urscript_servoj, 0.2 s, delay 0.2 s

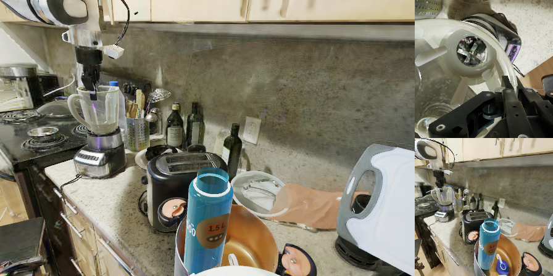R joints 21 -1 24 -109 3 112 -120, 398 412 475, 1 8 -100, -31 -95 -8, 6. Camera 367 -413 658, 50 77 -39, 86 -51 9
servoj([0.3594, -0.0098, 0.4249, -1.9004, 0.0562, 1.9481, -2.0859])
rq_move(238)

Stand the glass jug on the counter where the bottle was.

servoj([0.3517, -0.0555, 0.4164, -1.7942, 0.0749, 1.8287, -2.0943])
rq_move(255)
